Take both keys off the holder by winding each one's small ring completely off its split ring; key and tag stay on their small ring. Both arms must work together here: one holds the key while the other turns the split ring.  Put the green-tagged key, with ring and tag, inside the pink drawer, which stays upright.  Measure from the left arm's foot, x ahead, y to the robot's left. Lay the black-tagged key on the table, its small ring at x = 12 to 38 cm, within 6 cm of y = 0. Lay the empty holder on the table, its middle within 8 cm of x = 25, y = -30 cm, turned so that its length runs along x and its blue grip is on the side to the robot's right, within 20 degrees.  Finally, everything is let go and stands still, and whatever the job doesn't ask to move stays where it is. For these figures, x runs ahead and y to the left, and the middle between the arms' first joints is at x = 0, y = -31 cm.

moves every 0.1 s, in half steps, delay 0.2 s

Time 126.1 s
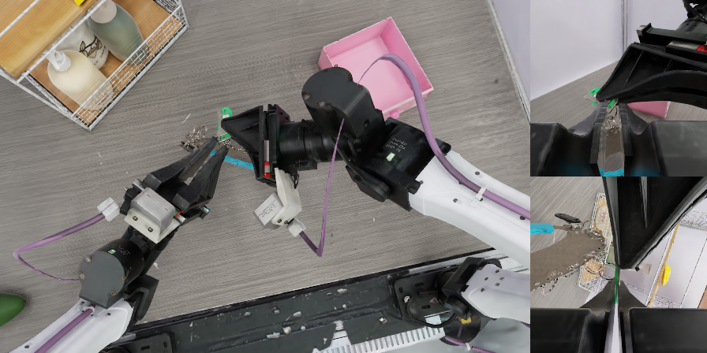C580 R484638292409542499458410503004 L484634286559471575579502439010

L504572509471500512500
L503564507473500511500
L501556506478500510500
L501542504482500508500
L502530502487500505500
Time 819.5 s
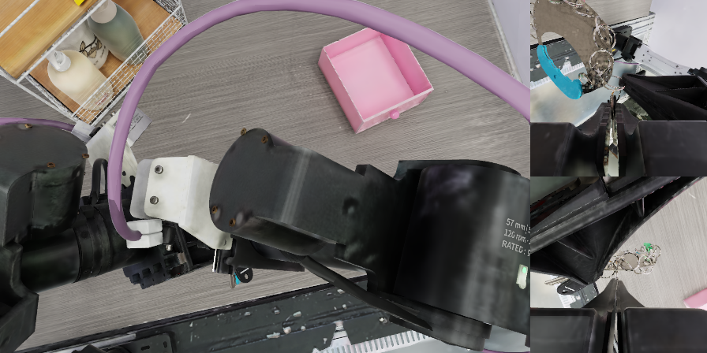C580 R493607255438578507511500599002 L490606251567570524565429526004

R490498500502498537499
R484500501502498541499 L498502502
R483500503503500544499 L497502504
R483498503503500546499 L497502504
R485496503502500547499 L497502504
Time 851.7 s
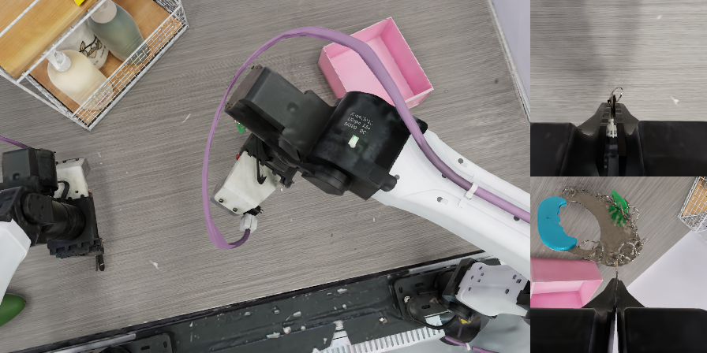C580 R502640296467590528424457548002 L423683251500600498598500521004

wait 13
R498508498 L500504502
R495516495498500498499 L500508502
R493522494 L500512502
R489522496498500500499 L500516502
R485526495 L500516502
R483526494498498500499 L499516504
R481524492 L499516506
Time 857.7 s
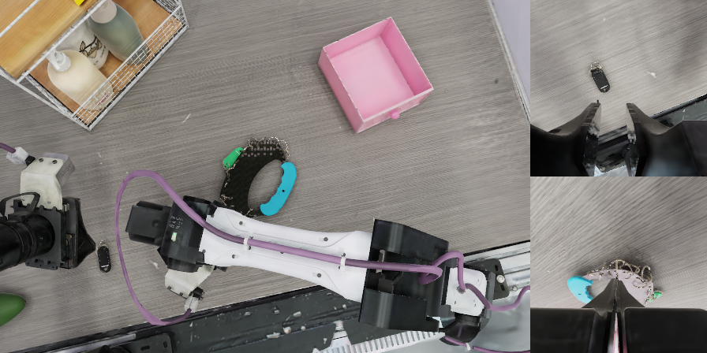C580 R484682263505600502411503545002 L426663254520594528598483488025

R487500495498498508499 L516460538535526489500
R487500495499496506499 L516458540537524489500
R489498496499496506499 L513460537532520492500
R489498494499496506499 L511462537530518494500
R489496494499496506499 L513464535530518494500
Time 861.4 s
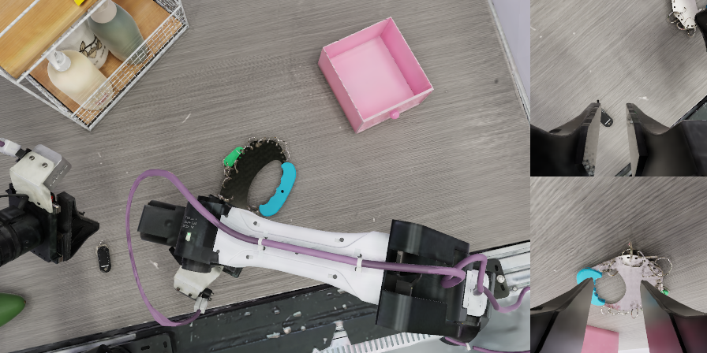C580 R489681264503600501411502545052 L431654263542578547587480456025

R559462539503498507500
R546464536502498509500
R534466532504498509500
R523466527504498509500
R517472524504498509500
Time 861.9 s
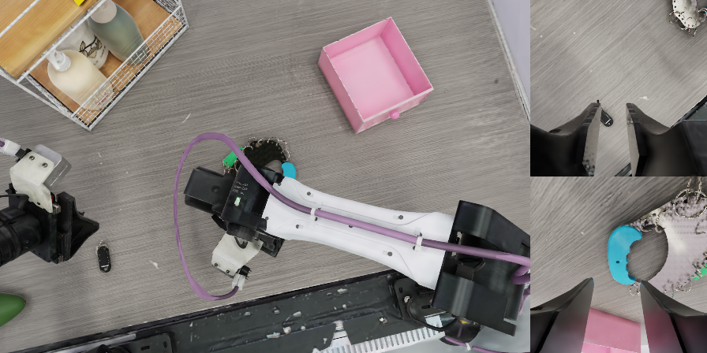C580 R504679271506600500413505548052 L431654263541578547587480456025

R515476524504498509500
R514478521502498509500
R510480521504498509500
R505482517504498509500
R503486515504498509500
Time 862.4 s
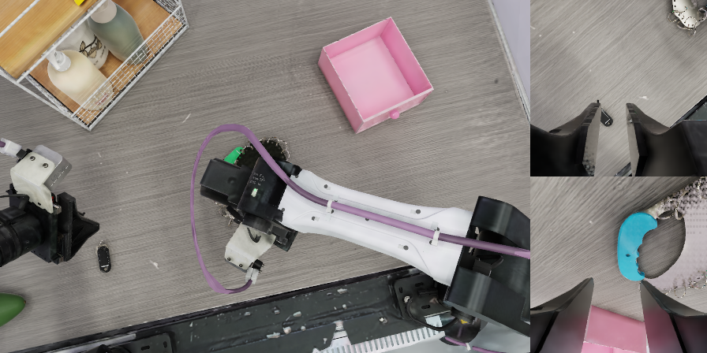C580 R509680273506600499412505548052 L431655262541578547587480456025

R501486515504498509500
R499482516504498509500
R497478516504500509500
R495474515504500509500
R497472514502500509500
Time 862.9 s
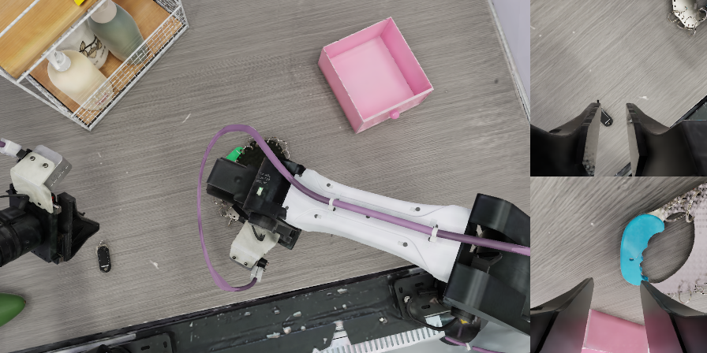C580 R510682274505600500412505548052 L431655262541578547587480456025

R499472512503500507500
R500472510503500507500
R500472510503500507500
R498474510503498507500
R496480507
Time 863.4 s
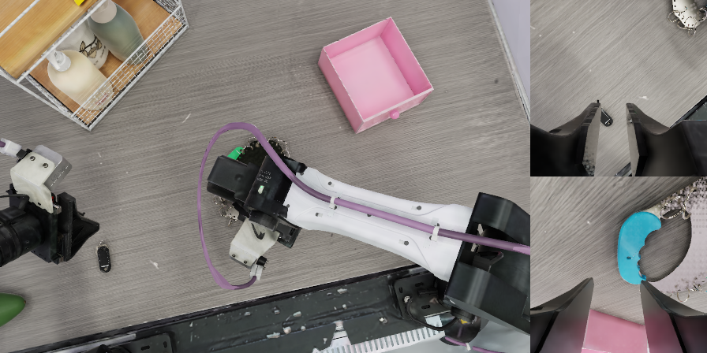C580 R510682275504600500412504548052 L431655262541578547587480456025

R498490502
hold
hold
hold
R495514497
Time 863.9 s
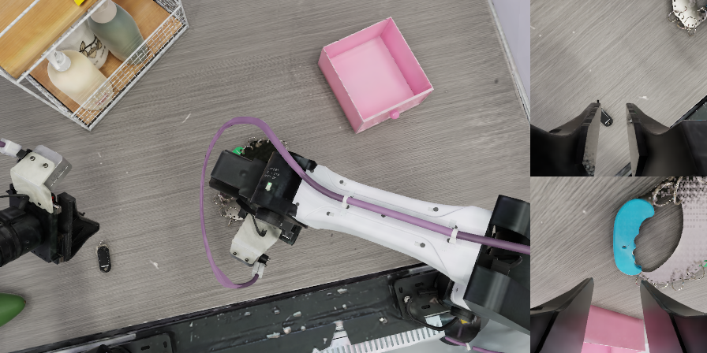C580 R509679276501600501412500547052 L431655262541578547587480456025

R487528495500502500500
R485540495
R487550495498504500500
R489548494
R496552491499504496500
R500550490499504496500
R502548490499504496500
R502548490499504496500
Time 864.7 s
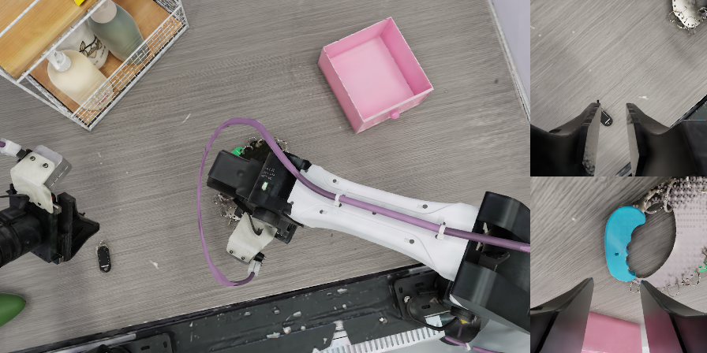C580 R507682276499600502412498547052 L431655262541578547587480456025

R500548490499504496500
R502546490499504496500
R502548490497502493500
R502546490497502493500
R502542490499502494500
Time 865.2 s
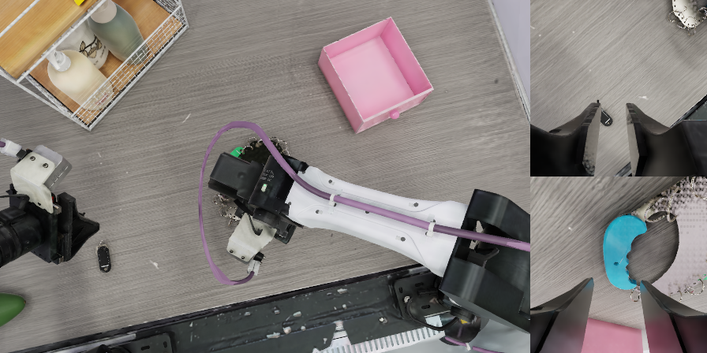C580 R507685276499600502412498548052 L431655262541578547587480456025

R502536490
R504530489
R504530489
R506530489
R504526491
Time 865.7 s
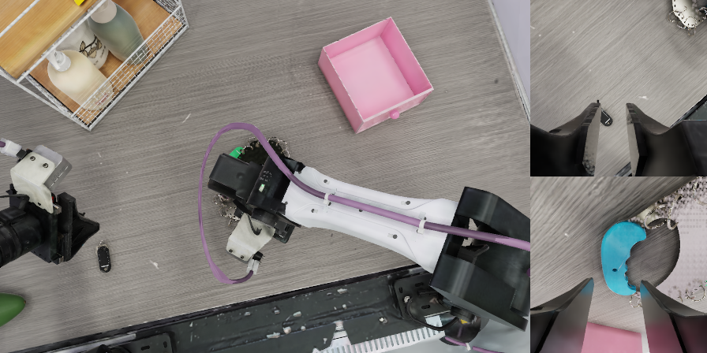C580 R507687277499600502412498548052 L431655262541578547587480456025

R503516496
R502506500
hold
hold
hold
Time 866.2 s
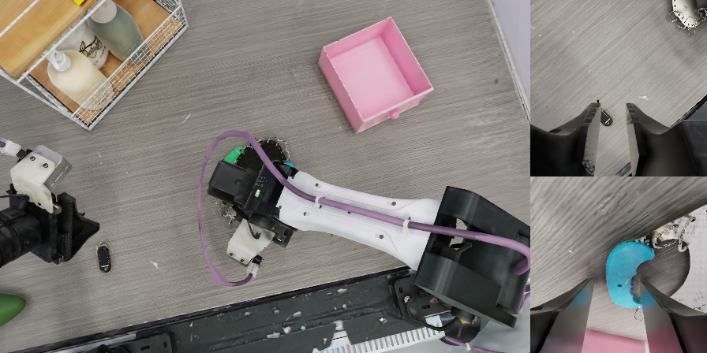C580 R507691275501600501413501549052 L431655262541578547587480456025

hold
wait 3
R500498500500500502460
R500498500500500502460
R500498500500500502460
R500496500500500500473
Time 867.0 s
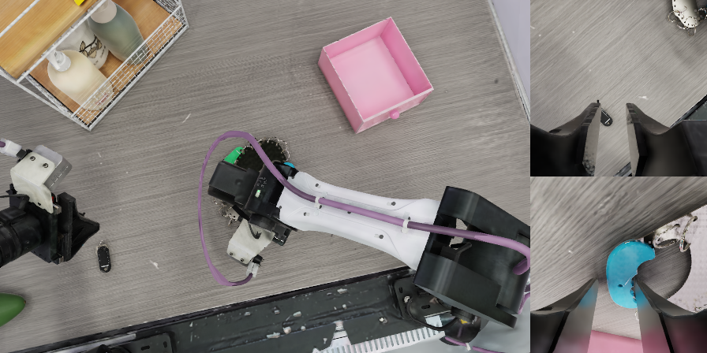C580 R507691275502600501413501549042 L431655262541578547587480456025

R500496500500500500473
R502496500500500500473
hold
hold
hold
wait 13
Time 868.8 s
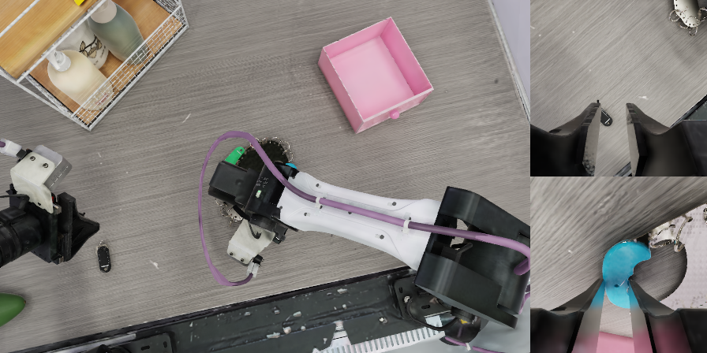C580 R507691275501600501413501549028 L431655262541578547587480456025

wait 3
R498490502 L513496507510508492500
R498478502 L526494512520516484500
R498464502 L539490518531524478500
R496452501 L544484526540528476500
R493438505500498502490 L546478534546532475500
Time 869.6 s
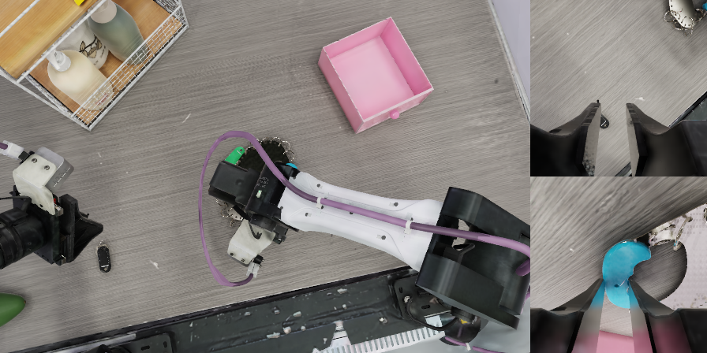C580 R508690275502600501413501549028 L433655262546576547586477454025

R492428507500496502490 L547476537550534474500
R497418505500494502490 L549478537550534474500
R503410505500492502490 L550478535550534474500
R509404504500490500490 L552476535552534474500
R512400502498490500490 L552474535553534472500
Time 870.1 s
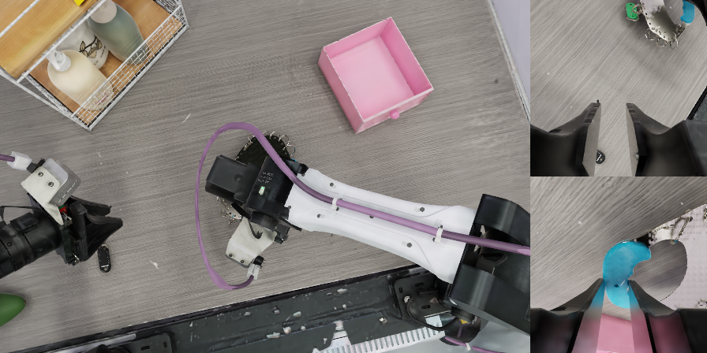C580 R508680275501600502412500548028 L441655264564557552574474438025

R513404505498490498490 L554478534548530475500
R516410503498490498490 L557478532543528478500
R514424501496490497490 L559480531539526482500
R513434499496490497490 L557480530534524483500
R508446500496492497490 L557482530532522482500
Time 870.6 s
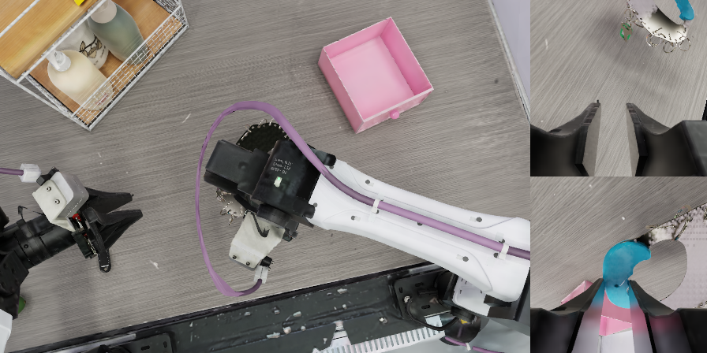C580 R509663276500600502410499543028 L449655268577536552561480423025

R504454499498494498490 L557484530530520482500
R500460500 L557488530530520482500
R498464500 L555486530530520482500
R498468502 L553482532532518484500
R498474502 L547478528532516486500
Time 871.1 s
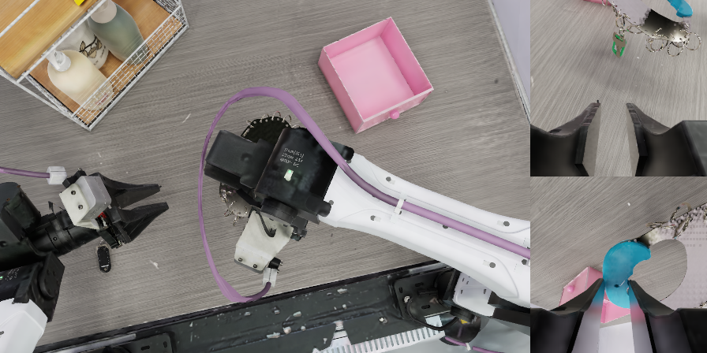C580 R511654276501600502408500540028 L460656271586521547550485415025

R497478504 L540476525531514490500
R495484503 L527474518526510493500
R493488505 L523478515524508495500
R493490505 L522484511519508496500
R491490504 L525492509515508495500
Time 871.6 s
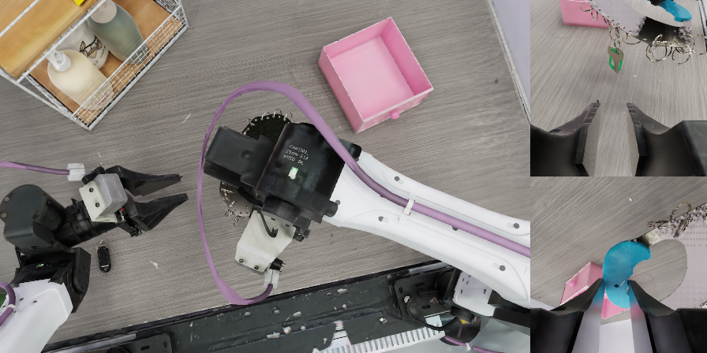C580 R511651276502600501408501540028 L466657275590510542543490410025

R491490504 L525496507513508495500
R491492504 L525494507513506495500
R495500503 L523494507513506495500
R498504502 L517492506513504497500
R498508500 L511492506511502498500
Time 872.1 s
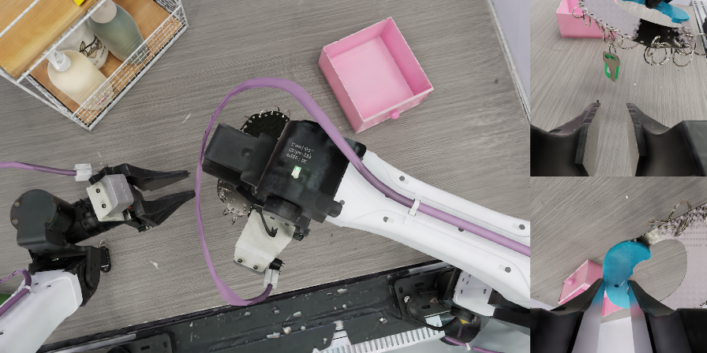C580 R511649276500600502408499540028 L470656276592505540540494409025

R498508500 L507492506508502500500
R498508500 L507494504506502501500
R498506500 L507498504
L507498504
L505498505
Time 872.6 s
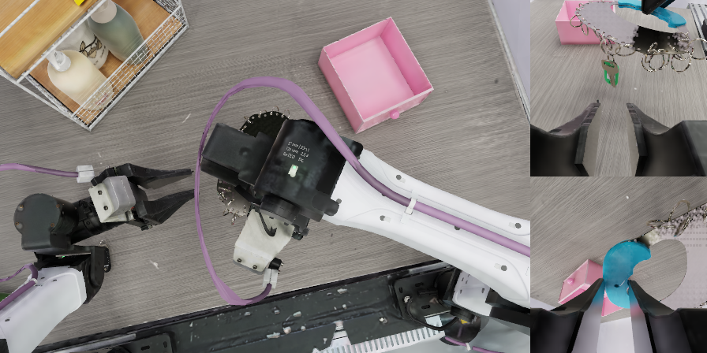C580 R510649276501600502408500539028 L471656276592502538538497408025

L501498506
L498498508
L498498508
L498498508
L499496506
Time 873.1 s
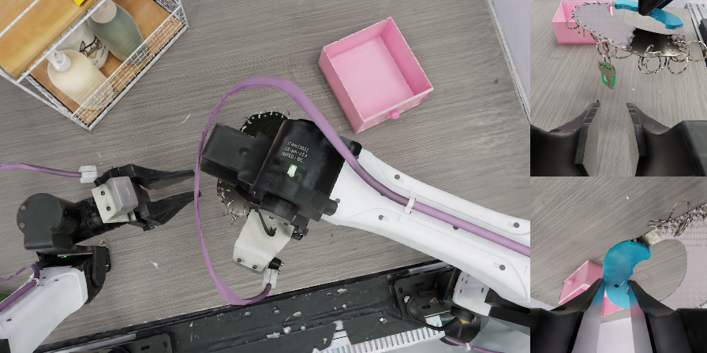C580 R510650276501600502408500539028 L472656276593502537537497407025

L499496506
L499496504
L499496504
hold
hold
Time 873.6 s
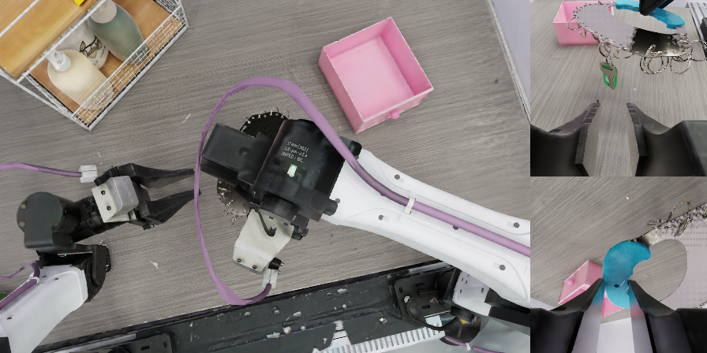C580 R510650276501600501408500539028 L472656276593502537537498407025

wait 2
R501500504500496500490 L507500504500504500500
R504500509500490500490 L515502507500510500500
R505500513498486500490 L520502512500514500500
R505500515498482500490 L522504513498516500500
R505500515500480500490 L523504509498518500500
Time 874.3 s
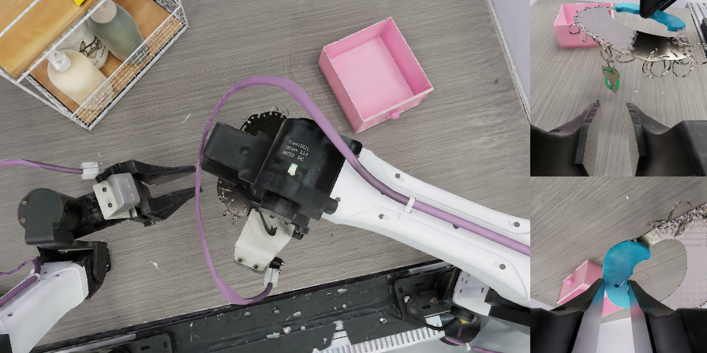C580 R510650276501600501408500538028 L473655277593502536536499407025

R503500513500478500490 L523504505498520500500
R503500513500478500490 L522506503496520499500
R504500511500480500490 L520508502496520499500
R504500509500484500490 L516508499496518499500
R505500507500484500490 L517508497496516499500
